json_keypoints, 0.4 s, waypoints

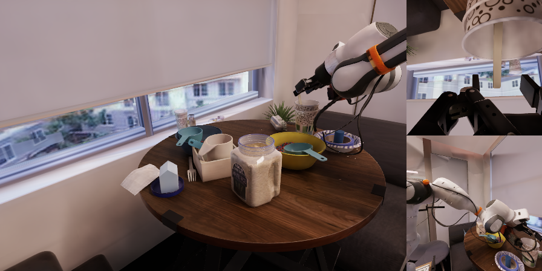R 705 -276 169, 74 -29 -60, 37 93 0, 53. Camera 303 626 393, 68 -63 -38, -70 -71 -7
{"arm": {"points": [616.2, -241.1, 241.8, 691.9, -310.2, 169.5, 718.6, -242.4, 169.5]}}

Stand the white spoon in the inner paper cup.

{"arm": {"points": [611.3, -239.0, 251.9, 686.7, -307.4, 178.8, 713.1, -240.5, 178.8]}}
